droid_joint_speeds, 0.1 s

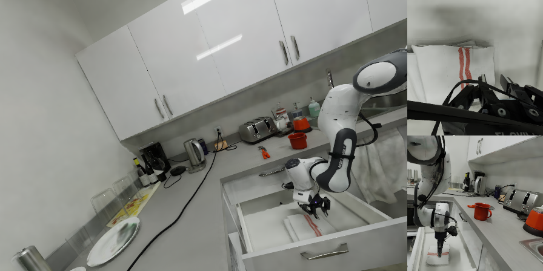R joints -22 70 19 -92 -50 145 -94, 570 -35 -298, -12 -12 -99, -80 -58 16, 32. Camera 390 633 413, 77 -62 -14, -62 -68 -38

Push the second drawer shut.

[0.11, -0.65, 0.00, -0.54, 0.11, -0.08, 0.74, 0.62]
